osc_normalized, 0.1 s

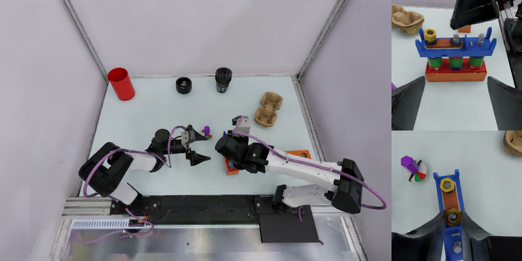R 222 -116 179, 85 -4 -53, -4 -100 1, 22. L 210 0 153, 11 -99 -4, -99 -11 1, 87. Camera -183 30 969, 51 1 -86, 0 -100 -2

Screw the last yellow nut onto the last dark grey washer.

[0.001, 0.003, -0.008, 0.000, 0.000, 0.000, 0.81, 0.000, 0.000, 0.000, 0.000, 0.000, 0.000, -1.00]
